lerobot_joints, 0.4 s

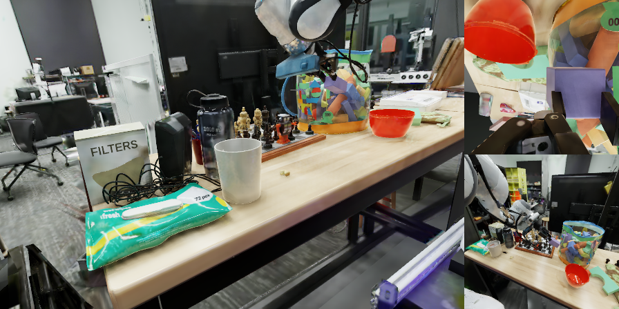R joints 9 -7 -1 -128 -52 104 111, 491 -114 220, 0 -77 -63, 98 11 -14, 32. Camera -64 609 271, 81 -49 -32, -54 -84 -8
{"j1.pos": 9.4, "j2.pos": -6.6, "j3.pos": -0.7, "j4.pos": -128.1, "j5.pos": -52.5, "j6.pos": 103.7, "j7.pos": 110.5, "grip.pos": 37}

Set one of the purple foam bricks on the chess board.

{"j1.pos": 10.3, "j2.pos": -5.9, "j3.pos": 1.8, "j4.pos": -139.3, "j5.pos": -61.9, "j6.pos": 108.1, "j7.pos": 127.4, "grip.pos": 0}
